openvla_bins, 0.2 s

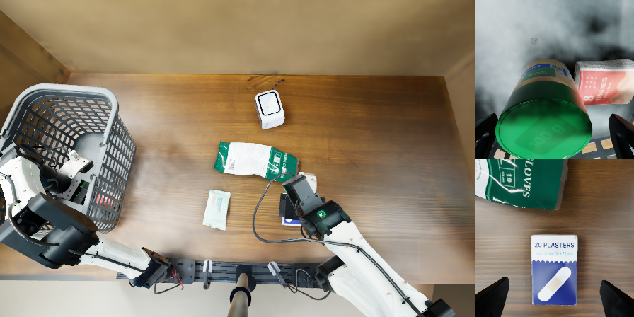R 188 143 802, 4 1 100, 100 7 -4, 89. L -502 108 816, 5 38 92, 93 31 -18, 98. Camera 898, -1 -35 -94

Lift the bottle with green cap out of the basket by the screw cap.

128 128 128 128 128 128 223 126 128 132 128 129 128 247
